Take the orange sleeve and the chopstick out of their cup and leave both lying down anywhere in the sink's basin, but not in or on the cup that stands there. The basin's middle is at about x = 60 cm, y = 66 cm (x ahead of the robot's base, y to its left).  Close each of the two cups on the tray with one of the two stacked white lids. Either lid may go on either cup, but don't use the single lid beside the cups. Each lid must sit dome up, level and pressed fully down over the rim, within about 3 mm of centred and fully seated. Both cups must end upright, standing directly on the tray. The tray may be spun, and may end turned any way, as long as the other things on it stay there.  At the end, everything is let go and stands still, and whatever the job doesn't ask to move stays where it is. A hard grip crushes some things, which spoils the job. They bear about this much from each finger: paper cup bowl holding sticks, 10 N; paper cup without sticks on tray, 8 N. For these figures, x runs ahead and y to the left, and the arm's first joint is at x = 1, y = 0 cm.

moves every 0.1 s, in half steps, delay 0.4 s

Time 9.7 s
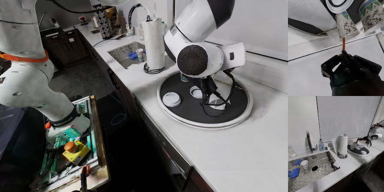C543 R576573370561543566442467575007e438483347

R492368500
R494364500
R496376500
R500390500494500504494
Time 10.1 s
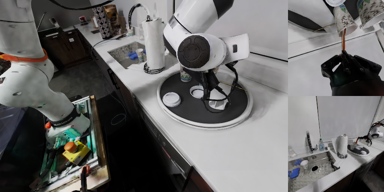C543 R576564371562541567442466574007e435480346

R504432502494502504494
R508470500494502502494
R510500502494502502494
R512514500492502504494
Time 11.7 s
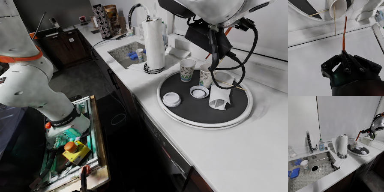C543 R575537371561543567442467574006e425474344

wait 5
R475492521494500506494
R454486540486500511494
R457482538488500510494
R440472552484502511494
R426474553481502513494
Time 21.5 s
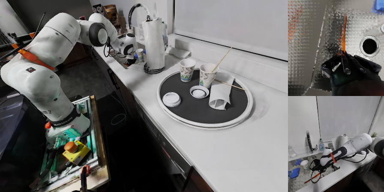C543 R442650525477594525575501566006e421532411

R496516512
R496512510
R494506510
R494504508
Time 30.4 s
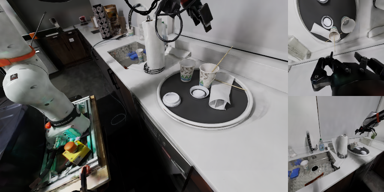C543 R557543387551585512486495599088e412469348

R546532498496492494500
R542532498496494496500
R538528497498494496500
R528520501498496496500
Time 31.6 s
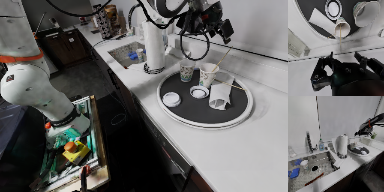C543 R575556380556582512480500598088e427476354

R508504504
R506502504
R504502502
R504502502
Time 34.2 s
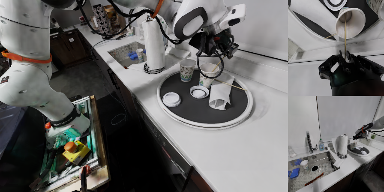C543 R590576383556582513477501597021e444491358

hold
hold
hold
hold
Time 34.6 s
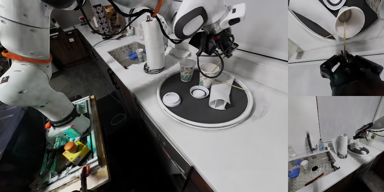C543 R590575383556582513477500597014e444491358

hold
R498500500500500502486
R498500500500500502486
R498500500500500502488
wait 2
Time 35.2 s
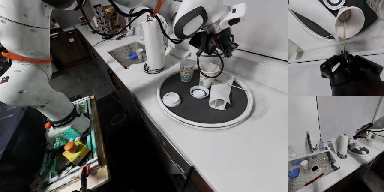C543 R590575383556582513477500597013e444491358

hold
hold
hold
hold
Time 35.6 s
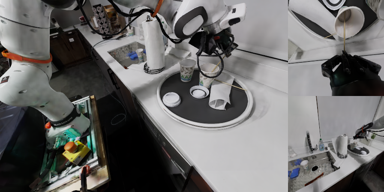C543 R590575383556582514477500597004e444491358

hold
R500470498
R500442498
R498402498
R494374498
R490356498
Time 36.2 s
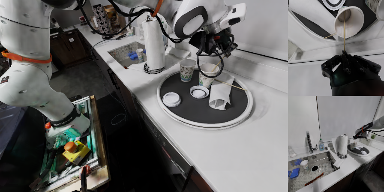C543 R590575384555582514477499597004e444491358

R486352495
R486364491
R488378490
R492422488496506500496
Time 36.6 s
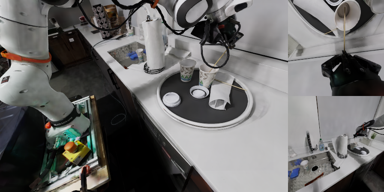C543 R591566384556582514476499597004e443489358

R494460488496506500496
R496490488496506502496
R496504488496508502496
R498504488496508502496
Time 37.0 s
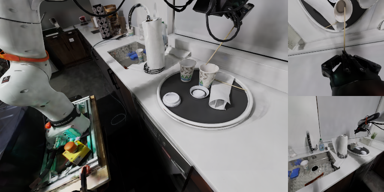C543 R590542385555582517474498596004e438484356

R498502488496508500496
R498502490496506500496
R498502494
hold
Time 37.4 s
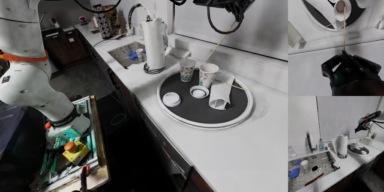C543 R590539385555582516474498596004e437484355

hold
hold
hold
R473494515500498504496
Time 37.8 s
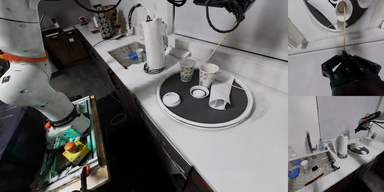C543 R590539384555582513476500597004e437484355

R447486530498494508496
R447484528498494508496
R431476533498494510496
R419472533498494512496
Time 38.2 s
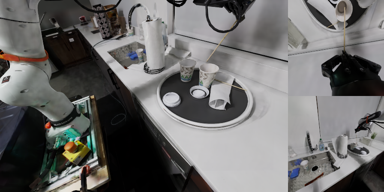C543 R590539384555582513477500597004e437483355

R407472536495492514496
R425478527498494512496
R423478529498494512496
R419478531498494512496
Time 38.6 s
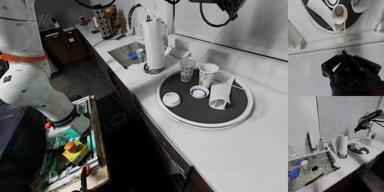C543 R584537389552584513474501597004e434481356

R411476537495492514496
R427480531498492512496
R423476533498492512496
R419476535498492512496
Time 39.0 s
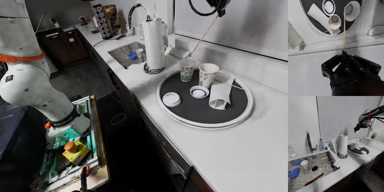C543 R574534394547587513471502596004e428477355

R410474543495492514496
R427480535498492510496
R424478539498492510496
R420478539498492510496
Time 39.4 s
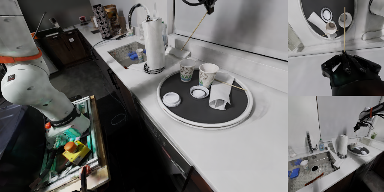C543 R566531399542590512469502595004e424475355

R412476545498492510496
R429478537500494508496
R426478539500494508496
R422478539498494510496
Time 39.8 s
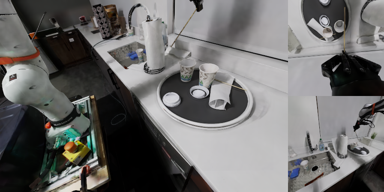C543 R555528405536593511465502594004e419472354

R414476545498492510496
R431480537498492508496
R428480539498492508496
R424480541498492510496
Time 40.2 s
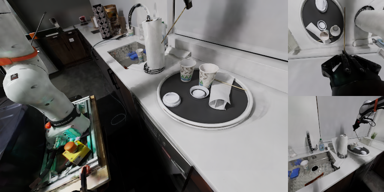C543 R545525410531594511463502593004e415470354

R416480549498492512496
R434482540498494508496
R434480542498492508496
R430480543498492510496
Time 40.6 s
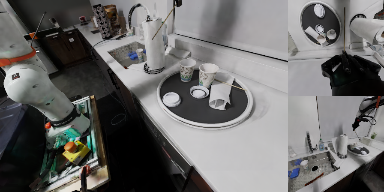C543 R535523416527596510460502592004e412469353

R422478551496490512496
R416476561495492514496
R415474567497492514496
R419476567498494512496
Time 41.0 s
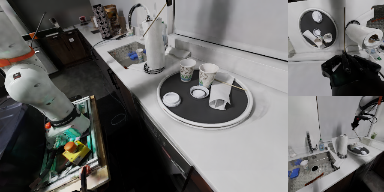C543 R527521421522597509458501591004e410468353

R421480569500504512496
R423482571502516512496
R423484571504524512496
R425490575504528512496
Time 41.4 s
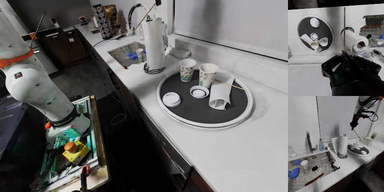C543 R513520429515599506455501589004e408468354

R427494577505530514496
R429496579505532514496
R431504583507532516496
R433510590507532516496
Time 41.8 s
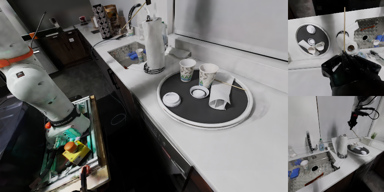C543 R503518437510599505461500592004e406468356

R432516592507530518496
R432522592507530518496
R434528592507530518496
R435530590509530518496
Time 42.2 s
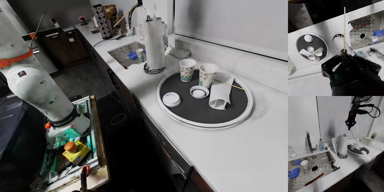C543 R491519447507600504479498598004e405468358

R437536590509528516496
R438540592509528516496
R442542594511528514496
R444548594511528514496
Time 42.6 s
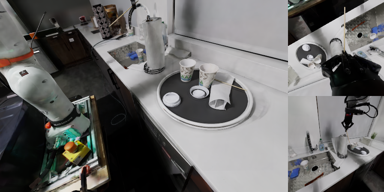C543 R481523457502600504496496600004e406469361

R446554592511526514496
R447558588511526514496
R449562586511526514496
R447564584511526514496
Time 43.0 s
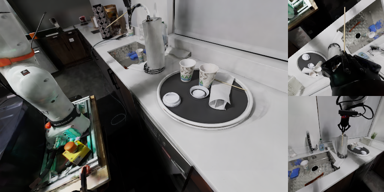C543 R472529466497600504511496599004e406471365

R449564582511524514496
R449566580511524514496
R449568580511524514496
R451570578511524514496
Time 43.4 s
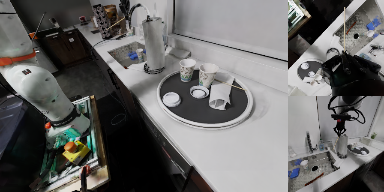C543 R465538476494600506525496597004e407473369

R451572576511524514496
R451572576511526514496
R453570574511526514496
R453572574511526514496
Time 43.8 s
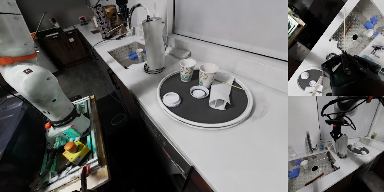C543 R460546483491599507535496594004e408475373

R455574572511526514496
R455574572511526514496
R457576570509528514496
R459578569509528516496
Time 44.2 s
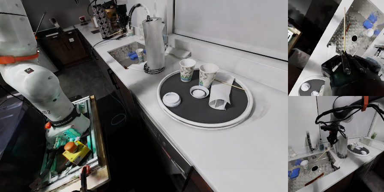C543 R454558491488599510546497589004e409477378

R461578567511528516496
R464580565511530516496
R466582563511530516496
R466582561509530516496
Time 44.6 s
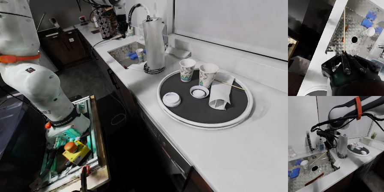C543 R447571500486598513558498581004e410481383

R470584557510522512496
R472586555510516510496
R474584555510510508496
R478586551510506506496
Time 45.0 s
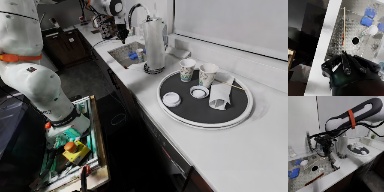C543 R443583506483597516569500573004e411486389

R480588551508506506496
R484588551508504506496
R488590550510504506496
R492592550510504506496
